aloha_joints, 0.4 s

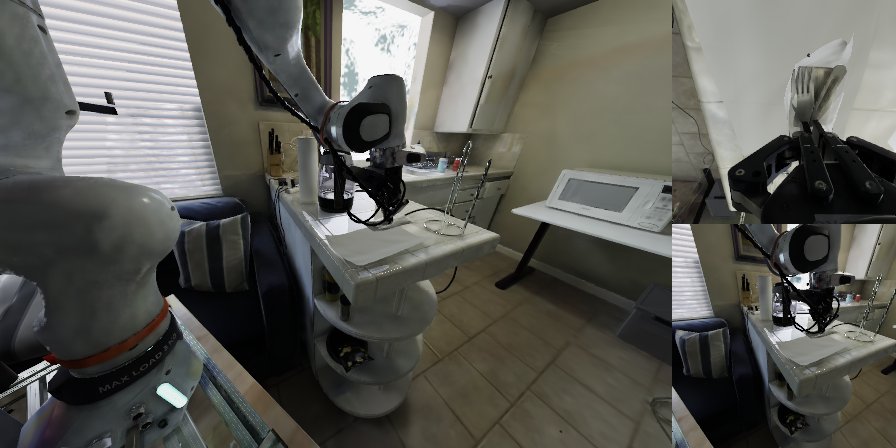R joints 35 4 -56 -130 7 146 -1, 550 -205 64, 23 -7 -97, 42 91 4, 9. Camera 26 -373 288, 75 51 -42, 57 -82 3
[0.613, 0.072, -0.975, -2.263, 0.119, 2.552, -0.012, 0.11]

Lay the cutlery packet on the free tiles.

[0.625, 0.017, -0.985, -2.237, 0.055, 2.485, 0.053, 0.00]
